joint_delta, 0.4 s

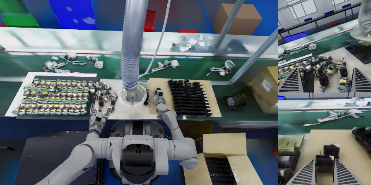R joints -89 -19 -15 -124 41 -53 -39, 595 -163 23, 82 0 -57, 1 -100 0, 41. L joints 168 44 -24 -166 -27 20 35, 365 263 184, 93 1 -36, -11 -95 -30, 119. Camera -191 9 1245, 54 -1 -84, 1 -100 2

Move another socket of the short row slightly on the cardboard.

R508510515474519461481494
